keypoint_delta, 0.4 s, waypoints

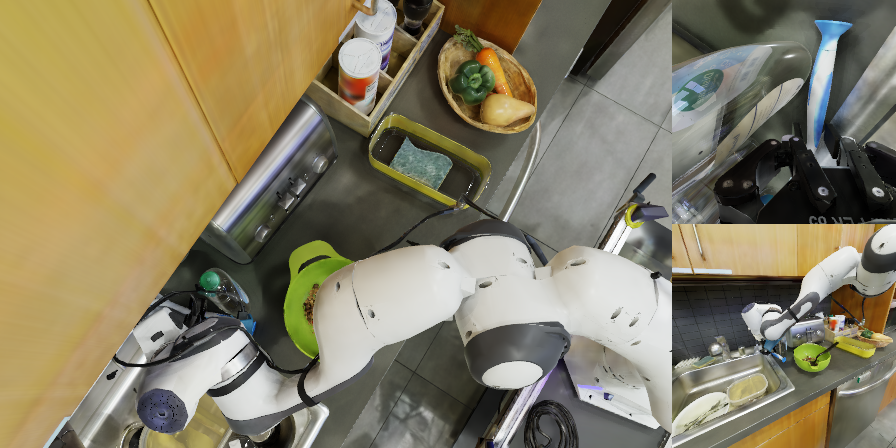R -252 1163 114, -7 88 46, -20 44 -87, 31. Camera 1194, 0 97 24, 100 0 0

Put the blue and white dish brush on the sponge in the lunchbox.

R496505501500499502497502494
